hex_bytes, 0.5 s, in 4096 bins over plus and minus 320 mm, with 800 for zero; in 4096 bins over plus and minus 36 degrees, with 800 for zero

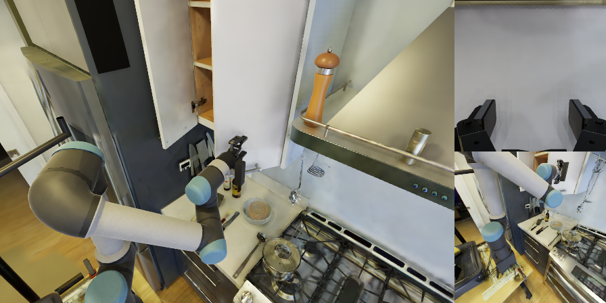R 62 490 718, 53 0 85, 0 100 0, 60. Camera 1154, 0 58 81, 100 0 0

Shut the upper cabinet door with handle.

7BB8008AC8028417FD4A5
